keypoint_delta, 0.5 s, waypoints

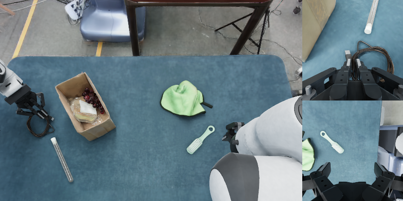R 214 572 71, -2 100 -2, -2 -3 -100, 85. L -482 833 284, 42 81 -42, -66 -5 -75, 10. Camera 876, 0 92 39, 100 0 0

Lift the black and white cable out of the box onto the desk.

L500499501476499474524503528
